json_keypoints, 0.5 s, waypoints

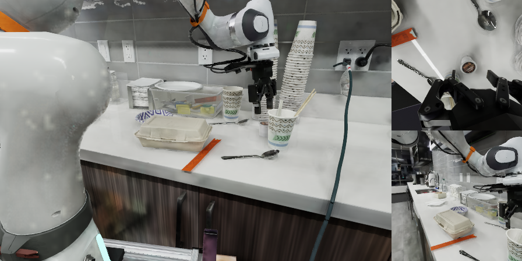R 536 -406 91, -11 -14 -98, 78 -62 0, 78. Camera -250 -262 332, 92 12 -38, 12 -99 0
{"arm": {"points": [549.2, -389.2, 209.3, 497.4, -375.5, 91.3, 574.1, -436.0, 91.1]}}

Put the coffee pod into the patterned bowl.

{"arm": {"points": [543.4, -400.5, 143.8, 490.8, -387.3, 26.1, 567.6, -448.2, 25.7]}}
